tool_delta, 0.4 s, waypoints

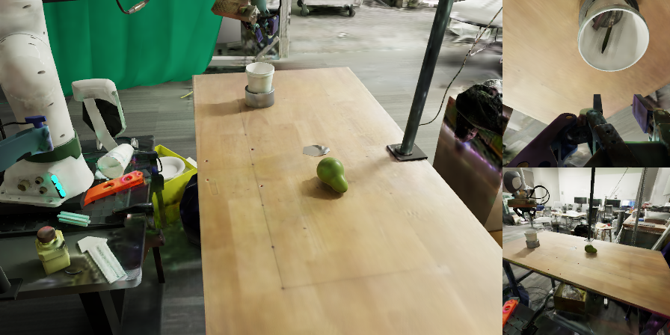R 42 408 1217, 28 91 31, -77 2 64, 33. Camera 612, 0 59 81, 100 0 0

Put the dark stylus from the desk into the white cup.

R492500497499502502552
